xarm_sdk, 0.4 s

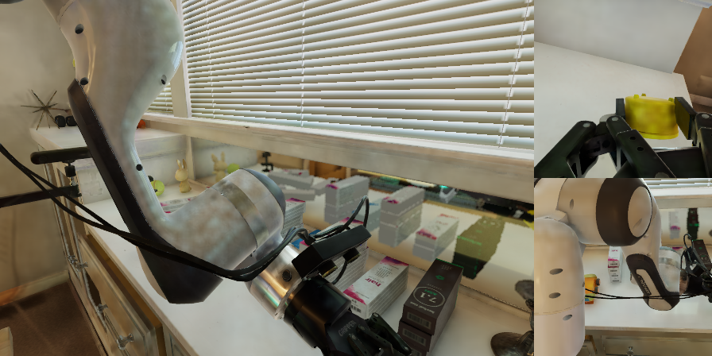R 474 -407 76, 8 -94 -34, -97 -16 20, 49. Camera 215 -469 388, 63 72 -28, 75 -66 -2
arm.set_servo_cartesian([473.7, -407.5, 75.8, 149.0, -66.9, -51.9])
arm.set_gripper_position(474)

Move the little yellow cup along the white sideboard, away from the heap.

arm.set_servo_cartesian([472.5, -407.2, 66.9, 148.9, -66.9, -51.9])
arm.set_gripper_position(93)
